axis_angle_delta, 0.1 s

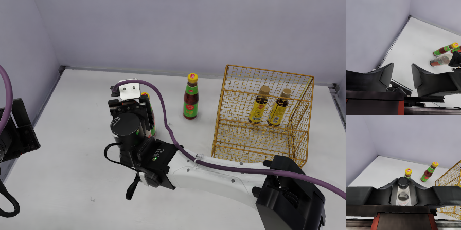R 357 149 243, 97 23 -5, 23 -97 6, 30. L 183 359 322, 78 40 -48, 45 -89 0, 54. Camera -107 -1 777, 64 7 -77, 10 -100 0

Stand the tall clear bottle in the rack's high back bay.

right position: 0.1 -2.4 4.3; rotation: 0.74 -0.52 -0.43 0.2; gripper: 0.0
left position: 0.0 0.0 0.0; gripper: 5.4
